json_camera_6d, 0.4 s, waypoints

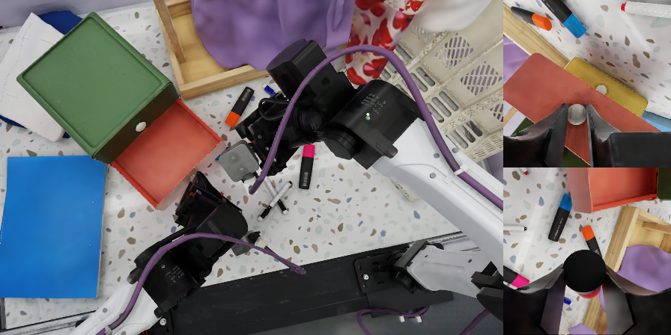R 9 -62 576, -64 14 76, -53 -79 -30, 39. L -102 29 650, 7 -51 86, -56 69 46, 21. Camera 758, 0 -18 -98
{"right": {"position": [0.009, -0.062, 0.576], "rotation": [-0.559, 0.595, -0.578, -0.532, -0.792, -0.300], "gripper": 0.039}, "left": {"position": [-0.102, 0.029, 0.650], "rotation": [0.824, 0.513, 0.241, -0.562, 0.688, 0.459], "gripper": 0.021}}

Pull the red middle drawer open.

{"right": {"position": [0.009, -0.062, 0.576], "rotation": [-0.559, 0.595, -0.578, -0.532, -0.792, -0.299], "gripper": 0.000}, "left": {"position": [-0.100, 0.033, 0.646], "rotation": [0.825, 0.520, 0.221, -0.558, 0.688, 0.464], "gripper": 0.000}}
